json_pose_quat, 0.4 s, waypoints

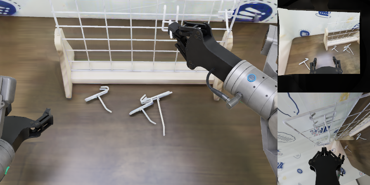R 554 -53 329, 70 70 -16, -27 5 -96, 3. L 457 222 181, 77 -13 -62, -14 -99 3, 72. Camera 123 3 1015, 41 0 -91, 1 -100 0
{"right": {"position": [0.554, -0.053, 0.329], "rotation": [0.625, -0.665, 0.367, -0.178], "gripper": 0.003}, "left": {"position": [0.457, 0.222, 0.181], "rotation": [0.042, 0.899, -0.059, 0.433], "gripper": 0.072}}

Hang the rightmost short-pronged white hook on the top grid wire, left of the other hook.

{"right": {"position": [0.563, -0.051, 0.330], "rotation": [0.625, -0.668, 0.364, -0.177], "gripper": 0.000}}
